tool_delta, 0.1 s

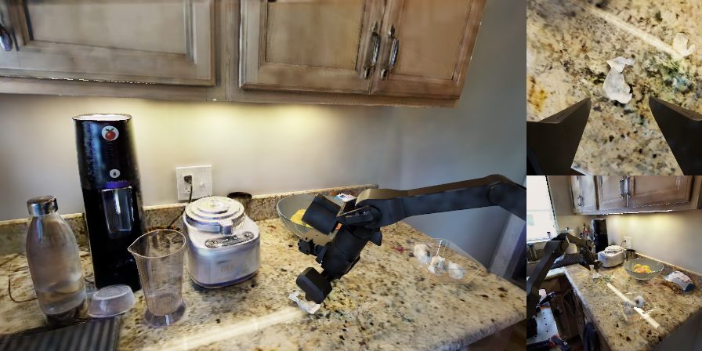R 147 427 491, -26 94 22, 65 1 76, 68. Camera 502, 2 31 95, 100 -5 0

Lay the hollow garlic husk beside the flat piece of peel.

R502501486500500500518
